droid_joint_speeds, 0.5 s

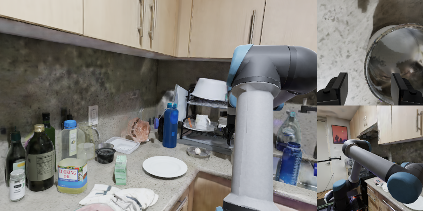R joints -249 -62 81 -111 -95 -24, 347 -596 131, -7 -6 -100, -70 -70 9, 40. Camera 83 460 475, 58 -80 -17, -80 -60 6

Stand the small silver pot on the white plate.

[0.00, 0.04, 0.05, -0.10, 0.00, 0.00, 0.65]
